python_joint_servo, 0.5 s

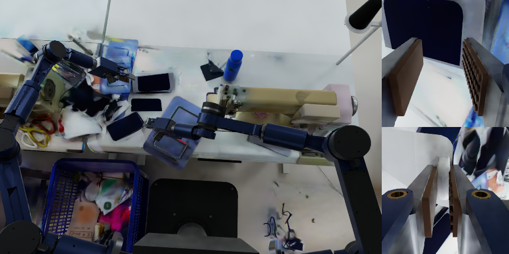R joints 5 87 -65 90 31 -78, 420 201 149, 25 66 -71, 25 66 71, 8. L joints 17 52 -32 33 -68 1, 643 314 86, 10 -57 -82, -13 81 -57, 29. Camera 144 20 1174, 26 1 -97, 5 -100 0
right.servo_j([0.086, 1.516, -1.133, 1.564, 0.540, -1.364])
right.gripper.move(0.008)
left.servo_j([0.298, 0.901, -0.566, 0.570, -1.185, 0.022])
left.gripper.move(0.029)

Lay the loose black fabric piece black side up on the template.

right.servo_j([0.053, 1.457, -1.251, 1.409, 0.533, -1.213])
right.gripper.move(0.003)
left.gripper.move(0.030)
